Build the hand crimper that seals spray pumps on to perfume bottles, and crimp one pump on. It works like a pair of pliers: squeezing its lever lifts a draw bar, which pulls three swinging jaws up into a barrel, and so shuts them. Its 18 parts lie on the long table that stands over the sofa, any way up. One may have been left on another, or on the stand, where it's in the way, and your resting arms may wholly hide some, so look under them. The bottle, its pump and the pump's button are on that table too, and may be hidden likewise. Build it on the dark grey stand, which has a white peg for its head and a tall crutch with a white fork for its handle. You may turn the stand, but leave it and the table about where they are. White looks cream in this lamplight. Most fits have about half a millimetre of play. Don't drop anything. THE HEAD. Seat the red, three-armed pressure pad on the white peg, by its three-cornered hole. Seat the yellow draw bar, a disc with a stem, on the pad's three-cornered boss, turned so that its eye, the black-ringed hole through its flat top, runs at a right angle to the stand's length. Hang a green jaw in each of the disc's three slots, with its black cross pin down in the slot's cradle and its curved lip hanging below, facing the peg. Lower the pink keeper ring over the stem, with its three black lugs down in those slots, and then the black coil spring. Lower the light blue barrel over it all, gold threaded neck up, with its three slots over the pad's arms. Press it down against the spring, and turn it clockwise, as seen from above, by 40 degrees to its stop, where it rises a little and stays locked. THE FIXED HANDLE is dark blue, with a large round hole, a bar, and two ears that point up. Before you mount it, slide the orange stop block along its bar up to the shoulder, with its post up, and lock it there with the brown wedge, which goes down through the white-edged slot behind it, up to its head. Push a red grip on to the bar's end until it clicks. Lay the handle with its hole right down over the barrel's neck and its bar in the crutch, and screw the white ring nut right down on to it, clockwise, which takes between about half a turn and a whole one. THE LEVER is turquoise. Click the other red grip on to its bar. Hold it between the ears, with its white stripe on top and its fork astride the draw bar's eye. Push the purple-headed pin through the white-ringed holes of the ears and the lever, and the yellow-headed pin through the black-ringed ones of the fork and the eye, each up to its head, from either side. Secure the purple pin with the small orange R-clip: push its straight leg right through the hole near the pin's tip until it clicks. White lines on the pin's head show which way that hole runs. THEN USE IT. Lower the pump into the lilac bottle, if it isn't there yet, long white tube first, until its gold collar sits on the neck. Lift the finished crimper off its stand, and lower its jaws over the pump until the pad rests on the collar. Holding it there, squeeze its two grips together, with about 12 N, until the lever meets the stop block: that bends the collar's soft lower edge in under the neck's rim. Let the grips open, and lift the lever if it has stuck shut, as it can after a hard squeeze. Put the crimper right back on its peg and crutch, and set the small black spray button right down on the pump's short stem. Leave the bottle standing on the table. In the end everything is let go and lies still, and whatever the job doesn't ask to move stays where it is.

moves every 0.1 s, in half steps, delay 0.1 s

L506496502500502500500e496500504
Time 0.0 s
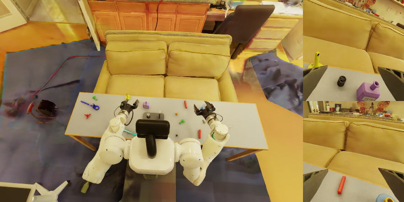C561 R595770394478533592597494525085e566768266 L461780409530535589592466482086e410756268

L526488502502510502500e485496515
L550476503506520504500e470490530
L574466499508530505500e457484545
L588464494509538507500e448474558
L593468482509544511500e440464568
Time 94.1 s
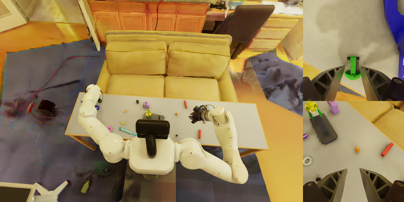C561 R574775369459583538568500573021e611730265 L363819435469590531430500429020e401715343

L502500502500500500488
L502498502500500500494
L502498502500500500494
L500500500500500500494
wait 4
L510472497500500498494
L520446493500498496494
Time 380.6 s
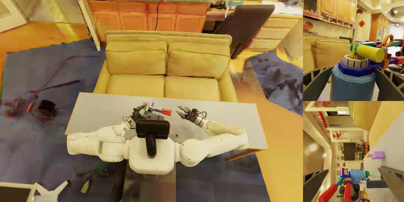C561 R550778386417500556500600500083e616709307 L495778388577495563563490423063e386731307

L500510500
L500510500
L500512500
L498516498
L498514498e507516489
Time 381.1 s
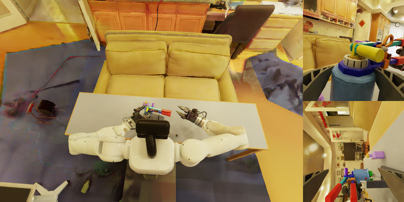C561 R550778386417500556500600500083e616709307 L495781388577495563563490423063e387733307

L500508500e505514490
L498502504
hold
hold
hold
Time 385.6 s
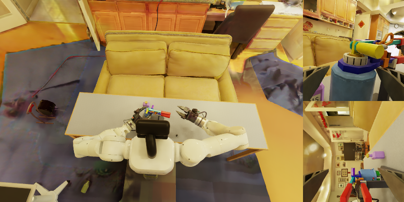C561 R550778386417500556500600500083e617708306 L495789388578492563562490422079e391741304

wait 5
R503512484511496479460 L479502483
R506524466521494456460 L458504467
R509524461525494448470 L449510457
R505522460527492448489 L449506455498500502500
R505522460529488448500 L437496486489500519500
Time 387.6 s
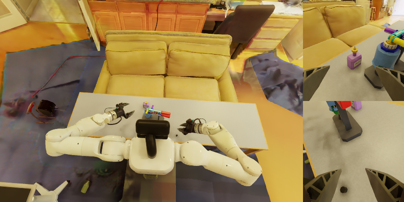C561 R556803352438574528558518580040e616708265 L459783392571542557562500422079e379695299

R503528454512450465500
R503526458510450469500
R499524458506452472500
R499512478503474484500
R493500492502494498500
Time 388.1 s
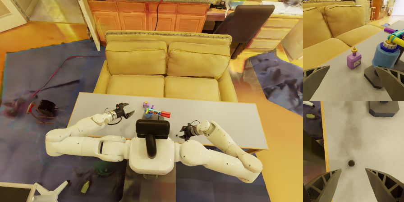C561 R557809342451586512526501597040e617706268 L459783391571542556562500422079e379695299

R500500500
hold
hold
hold
R492514503500500500491
R486526505500500500491
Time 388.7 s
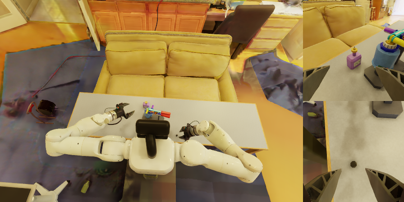C561 R556810342452587513524499597036e618706270 L459783391571542556562500422079e379695299

R484528501498500500495
R488522501
R492518501
R494514500
R494512500
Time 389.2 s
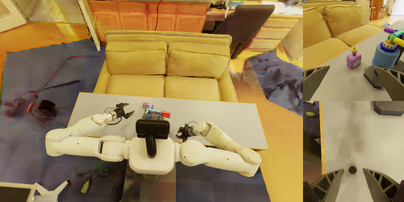C561 R554815343452587512524500597032e619706275 L459783391571542556562500422079e379695299

R492512501
R492514501
R494514500
R496508498
hold
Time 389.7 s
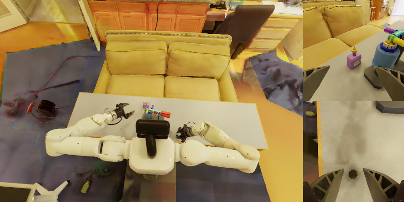C561 R552818343452587512524500597032e619706279 L459783391571542556562500422079e379695299

hold
R500500500500500500468
R500500500500500500468
R500500500500500500482
R500500500500500500487
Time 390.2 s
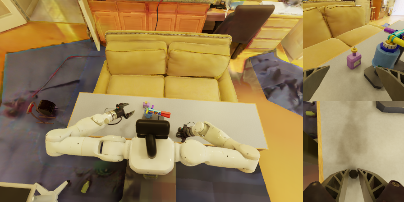C561 R552818343452587512524500597013e619706278 L459783391571542556562500422079e379695299

R500500500500500500487
R500500500500500500487
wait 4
R500470500
R500440500
R499410508
R499394508
R497386510
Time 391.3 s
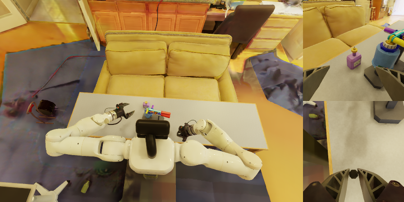C561 R552805342452587511525502597013e618706270 L459783391571542556562500422079e379695299

R499386510
R499386508
R501386508
R501394508
R503402508
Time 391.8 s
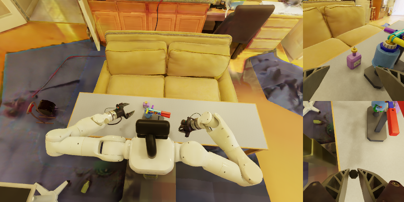C561 R551777342451587511525502597013e615708262 L459783391571542556562500422079e379695299

R502444506
R502482506
hold
hold
R496498502e502500504
R491494511502498502490e505498512
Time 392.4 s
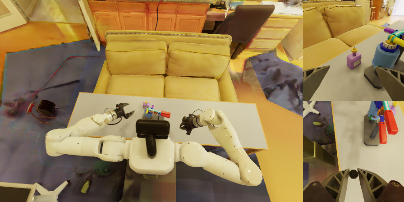C561 R552767343452587512525500597013e616708263 L459783391571542556562500422079e379695299

R482492523504498506490e507494520
R474488536507498510490e510492527
R467484544509498511490e510490535
R458480555509500513490e513488545
R450476561509502515490e514486555
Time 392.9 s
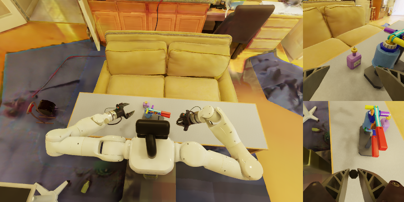C561 R545763352445582516523496597013e617707269 L459783391571542556562500422079e379695299

R443472570509502517490e512484561
R437470576509504519490e509482570
R431468581507506520490e505482574
R427464585507510522490e501482580
R426464589505512522490e495482582
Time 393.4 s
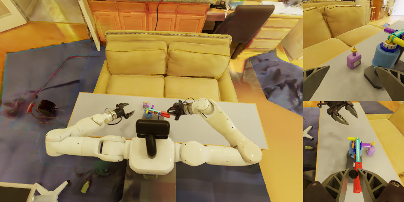C561 R527755372432569525529493596013e619702287 L459783391571542556562500422079e379695299

R426468591501516520490e490480589
R426472593499518520490e482480591
R428478593499522518490e476480590
R432488595495526516490e468482590
R434498589491526513490e462484591
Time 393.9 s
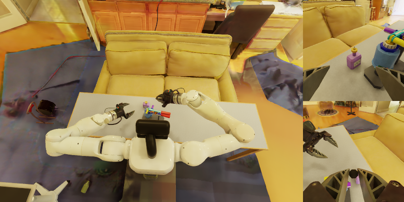C561 R507747396426555539546500589013e615697310 L459783391571542556562500422079e379695299

R442512586489528509490e454486589
R445524578486530505490e447486584
R453538569484532501490e443488580
R458546559484532497490e439490574
R465556546484532493490e434492569
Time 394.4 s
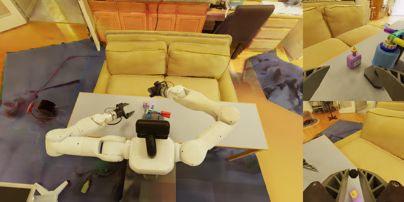C561 R492752417436556552569513571013e602694332 L459783391571542556562500422079e379695299

R470562534481532491490e432492563
R477566520481530487490e431494555
R485566509481528483490e431496549
R490564497483526483490e433498541
R495560490485524483490e436500534
